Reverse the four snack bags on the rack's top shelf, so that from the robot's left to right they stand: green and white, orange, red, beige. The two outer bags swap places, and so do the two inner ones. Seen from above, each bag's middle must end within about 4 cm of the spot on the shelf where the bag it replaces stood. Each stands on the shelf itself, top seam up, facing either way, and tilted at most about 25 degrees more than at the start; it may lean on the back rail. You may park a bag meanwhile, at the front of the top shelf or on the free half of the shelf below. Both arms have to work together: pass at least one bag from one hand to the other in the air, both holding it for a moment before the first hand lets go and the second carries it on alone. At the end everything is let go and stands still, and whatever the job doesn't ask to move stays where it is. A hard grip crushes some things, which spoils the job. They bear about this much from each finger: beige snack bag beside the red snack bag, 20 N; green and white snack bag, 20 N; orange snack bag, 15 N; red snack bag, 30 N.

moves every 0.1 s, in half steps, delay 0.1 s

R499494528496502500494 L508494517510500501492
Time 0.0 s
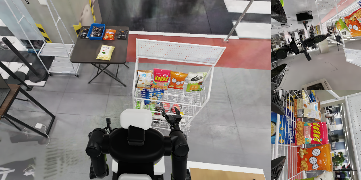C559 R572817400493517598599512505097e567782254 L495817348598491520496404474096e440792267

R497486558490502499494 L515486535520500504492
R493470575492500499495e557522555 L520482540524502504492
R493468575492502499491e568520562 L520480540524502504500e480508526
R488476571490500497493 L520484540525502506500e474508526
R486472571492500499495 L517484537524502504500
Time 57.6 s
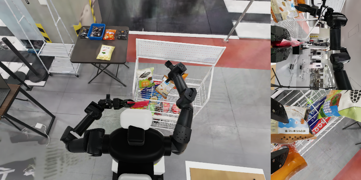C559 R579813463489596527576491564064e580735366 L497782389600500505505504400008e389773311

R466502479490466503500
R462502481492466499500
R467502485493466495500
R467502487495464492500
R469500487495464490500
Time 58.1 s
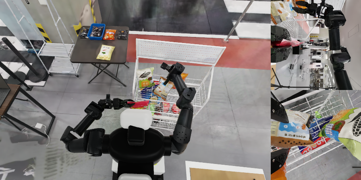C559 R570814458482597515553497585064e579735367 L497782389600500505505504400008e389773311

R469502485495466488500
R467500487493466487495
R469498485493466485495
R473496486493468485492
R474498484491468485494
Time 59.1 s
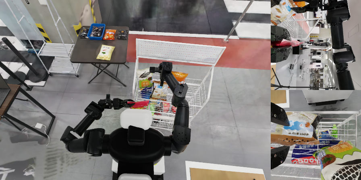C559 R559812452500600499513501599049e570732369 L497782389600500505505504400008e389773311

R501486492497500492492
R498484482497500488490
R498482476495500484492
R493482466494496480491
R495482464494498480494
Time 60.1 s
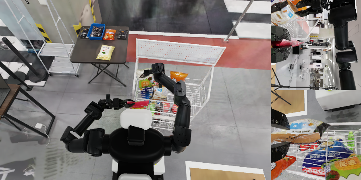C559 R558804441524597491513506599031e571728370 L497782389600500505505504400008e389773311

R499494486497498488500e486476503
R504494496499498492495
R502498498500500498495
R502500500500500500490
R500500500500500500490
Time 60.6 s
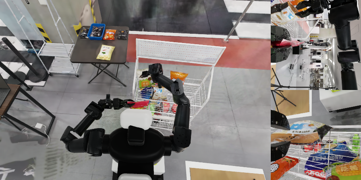C559 R558803438529595490512507599027e569725370 L497782389600500505505504400008e389773311

R502500500500500500490
R502500500500500500490
R500500500500500500491
R500502500500500500492
R500502500500500500495
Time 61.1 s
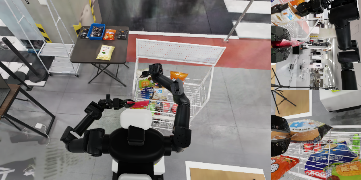C559 R558803438529595490512507599013e569724370 L497782389600500505505504400008e389773311

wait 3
R500496500
R500492502
R500488502
R500486502
R500490502
R500494500e494486501
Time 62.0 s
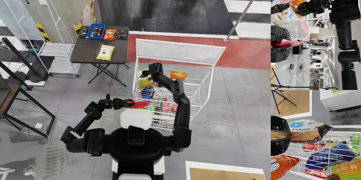C559 R558802439529595490512506599011e569724370 L497782389600500505505504400008e389773311

Re494488501
R502494504
hold
hold
hold
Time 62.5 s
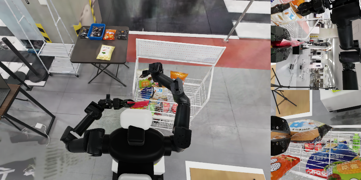C559 R558801439530595490512506599011e570722370 L497782389600500505505504400008e389773311

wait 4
R530496495502500500500
R559492491504500498500
R575492489506502497500
R547496492
R545496492504498500500
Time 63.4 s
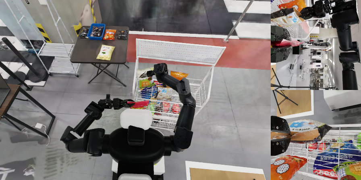C559 R569800437530595492513504599011e579720368 L497782389600500505505504400008e389773311

R559492491506498499500e553474481
R575492487506502499500e558472475
R551492491
R547494492504500498500
R559494491
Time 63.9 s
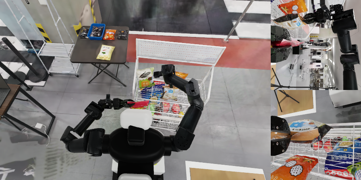C559 R582799435530595496513500599011e591715363 L497782389600500505505504400008e389773311

R575492487506500499500
R549496492
R545496492504498500500
R557494491504498498500
R577492487506502497500
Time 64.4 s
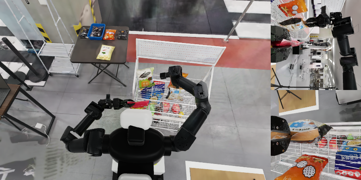C559 R597797432531595499512497599011e602714357 L497782389600500505505504400008e389773311

R549496492
R547494492504500500500
R558492493
R575492489506500499500
R552496493
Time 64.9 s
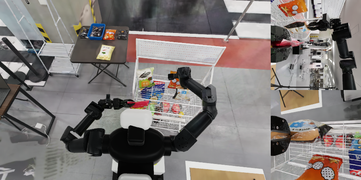C559 R613795430532595503513493599011e610713350 L497782389600500505505504400008e389773311

R550498496504500500500
R558496503506500497500
R578494501508504497500
R546498500
R542502516504500500500
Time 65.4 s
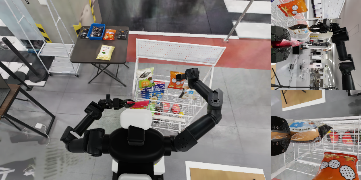C559 R627794429533594507513488598011e616713344 L497782389600500505505504400008e389773311

R551504534506498499500
R559504533506502499500
R550510542504502500500
R541514555506502497500
R536512549506502497500
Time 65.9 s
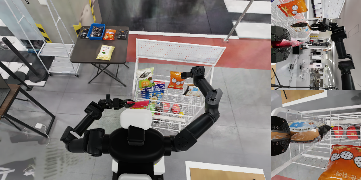C559 R639796438533594511512484598011e612716348 L497782389600500505505504400008e389773311

R529518536
R525524530
R517528529506502501526
R514526525510502503526
R515522535518500502537
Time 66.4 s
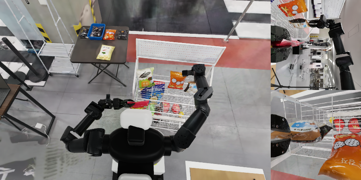C559 R644801448533593515513480597022e602722357 L497782389600500505505504400008e389773311

R512522549526500500525
R506514550530500499515
R502508544526500498505e517518486
R500504526516500499500
R485476507506500501512
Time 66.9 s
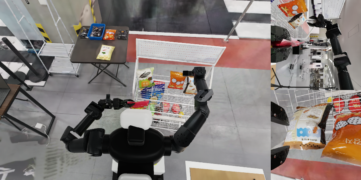C559 R646804460534587535512459590052e603726356 L497782389600500505505504400008e389773311

R479440494500500500512
R484450499502498500509
R490484503
hold
hold
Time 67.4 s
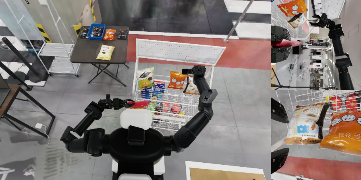C559 R643796460534587537512457590063e607723353 L497782389600500505505504400008e389773311

hold
hold
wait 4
R473496508503500506496
R443492519505498510500
R436490522505498508500
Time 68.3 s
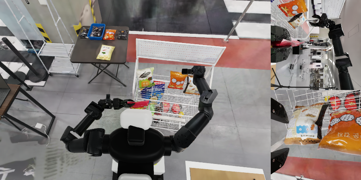C559 R641796460532587538513457589062e607723353 L497782389600500505505504400008e389773311

R432488524505498508500
R426488525505496510500
R434488522505496510500
R436488522505498510494
R436488522505498510494
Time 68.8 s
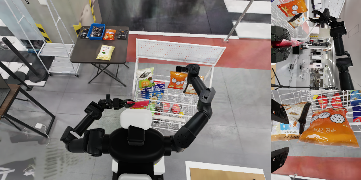C559 R625794465525588541515454588060e606722354 L497782389600500505505504400008e389773311

R436490522505498508495
R461492514503500506500
R467494511503498506500
R469494511
R467494511502498504500
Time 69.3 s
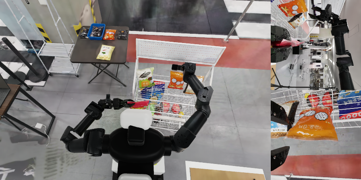C559 R614792469520587544517453586055e603722356 L497782389600500505505504400008e389773311

R469496509
R479496508502500504500
R479496508e496510502
R480496506
R476500504500498504500
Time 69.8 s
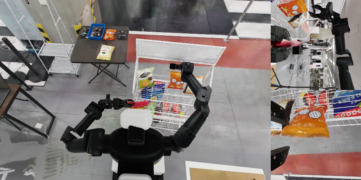C559 R609791471519587546518451586055e602722357 L497782389600500505505504400008e389773311

R478498504
R484498503500500504500
R488498503
R494498503
R498500500
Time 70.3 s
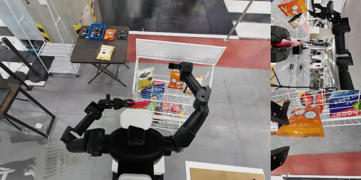C559 R606791471517587546518452586055e600723358 L497782389600500505505504400008e389773311

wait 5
R501524508498500500500
R503550516496500500500
R506564518494502501500
R513562515492504501500
R508536481484502501495
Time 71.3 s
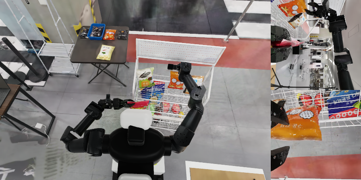C559 R605801475515589543518455587055e594727362 L497782389600500505505504400008e389773311

R503514447474502504495
R499496444476502504492
R492492451478500504492
R490494455480498506492
R493492463484500505492
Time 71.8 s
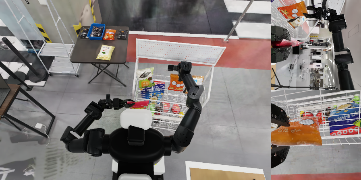C559 R604804463512596524521474594046e591727363 L497782389600500505505504400008e389773311

R499490470488500503492
R498490478490500503492
R498490480490500503492
R500490482492500503492
R498492478490498503492
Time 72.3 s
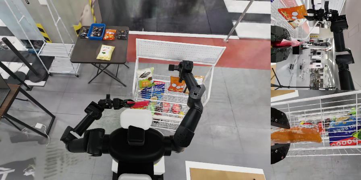C559 R603802455508599513522486597035e592725363 L497782389600500505505504400008e389773311

R498494476488498503494
R500496480490500503500
R499496484492500503500
R499496486492500503500
R501498494496500500495
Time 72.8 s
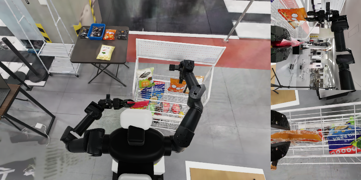C559 R602801450505600504521495598028e592724363 L497782389600500505505504400008e389773311

R502498500500500498495
R502498502500500500492
R502498502500500500492
R502500500500502500492
R500500500500500500492
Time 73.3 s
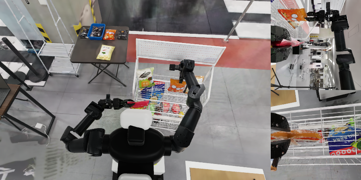C559 R602801450504600503521496598019e591724363 L497782389600500505505504400008e389773311

R500500500500500500492
R502500500500500500494
hold
hold
hold
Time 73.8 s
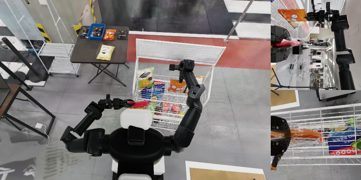C559 R602801449504600503521496598011e591724363 L497782389600500505505504400008e389773311

hold
R500494500
R500490502
R500488504
R500488504
R498492502
R500494502
hold
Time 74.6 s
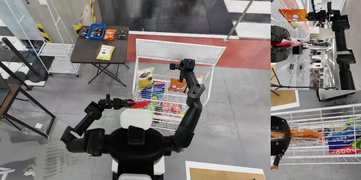C559 R602799450504600503521496598011e591723364 L497782389600500505505504400008e389773311

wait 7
R470498501
R440496501504500500500
R422494503
R424494501504496500500
R424492503
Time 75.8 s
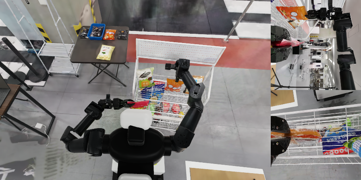C559 R591798450505600505522494597011e592722363 L497782389600500505505504400008e389773311

R424492503504496500500
R424492503
R424494503504496500500
R428494504506496499500
R431496512
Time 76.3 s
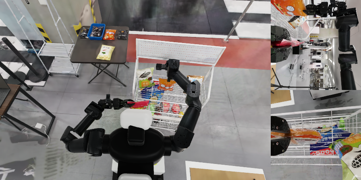C559 R573796450506600508520491598011e588721365 L497782389600500505505504400008e389773311

R430498520504498502500
R443500519e461514514
R478514526504500500500
R499528534
R509526533504502500513
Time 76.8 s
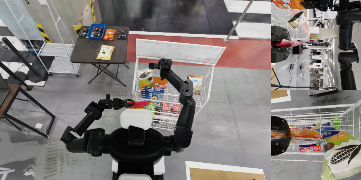C559 R560797456506599511517488598011e578723368 L497782389600500505505504400008e389773311

R511520529508504497513
R510514539516502495540
R504514550522500494535
R504502548518500496524
R506494540512500499509
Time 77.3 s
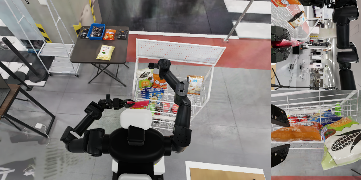C559 R562800467510597524517475595048e571726370 L497782389600500505505504400008e389773311

R504492526508502499500
R503466510504502500512
R498438502500500500512
R498452504502500500509
R502484504
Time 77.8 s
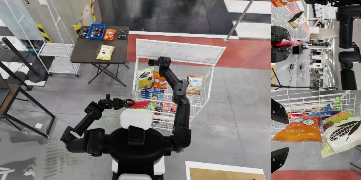C559 R562792471510595528517471594062e569724370 L497782389600500505505504400008e389773311

R502504498
R502504500
R502504500
R504504500
hold
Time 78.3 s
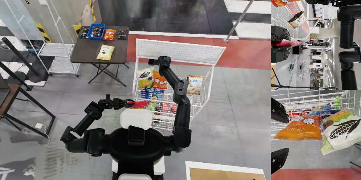C559 R562791472510595529517470594064e571722370 L497782389600500505505504400008e389773311

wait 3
R502490476496498502494 L527504512
R506480453493494507495 L554510523
R505472445493492507500 L569508526
R497480462496492504500 L546504520
R490480461497492506500 L546504520
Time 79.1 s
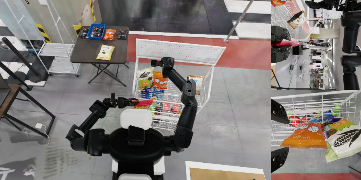C559 R564789463507597525516474595060e583720367 L506784393600500505505504400008e396778316

R498476450495492507500 L557512527
R505470445495492507500 L569510526
R499480462494494505500 L548506520e544522518
R498482460494494505493 L548504520e546520518
R499482448495492507493 L557508527
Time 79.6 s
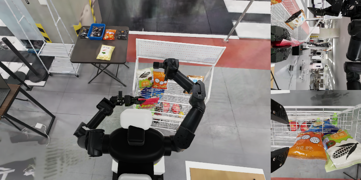C559 R565784452501598520511480597059e595717361 L520786399600501505505504400008e407783323

R505478443495492509494 L567508528
R500484460495494507500 L546506518
R500486460494494505500 L546506520
R501488446495492507500 L557510527502498500500
R505488439495492507500 L571508526
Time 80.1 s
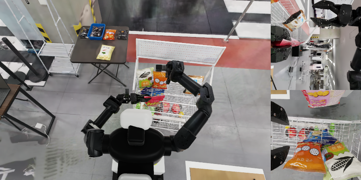C559 R566781439494599514507486599053e605716355 L533789405600501506506505400008e419786329

R500490458496494504500 L548506518
R498494458494494505494 L548506520
R501496448493492507494 L557508527
R507498445495492507495 L564506522
R502498458496494504500 L548504518
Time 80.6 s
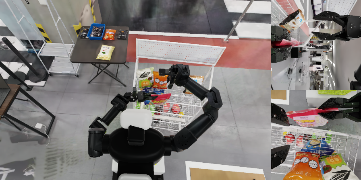C559 R568780426489599509502491600049e613716347 L547791411600500506506505400008e431786336

R501502462496494504500 L523502510
R501502464496494504500 L506500503
R503502470496496504500 Le489490511
R498500474496496502500 Le485488513
R500500480
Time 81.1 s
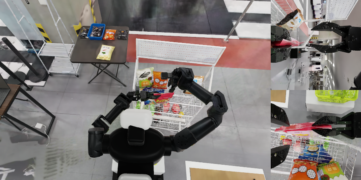C559 R568780417485599505498494600048e619716341 L552791413600500506506505400008e435784339

R501500484498498502500
R501500484
R501500486498498502500
R499500486
R501500488498498502500 Le487488513
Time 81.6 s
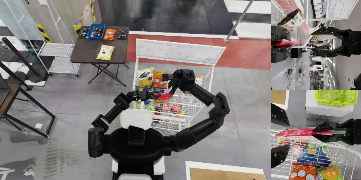C559 R569781413484599503497496600048e620716338 L552791413600500506506505400008e434784340

R499498492 Le487488513
hold
hold
hold
hold
hold
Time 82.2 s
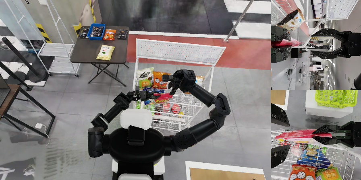C559 R569781412483598503496497600048e621717337 L552791413600500506506505400008e433782341

hold
hold
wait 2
R498518500500500500494
R496536500498500502494
R498528498498500500495
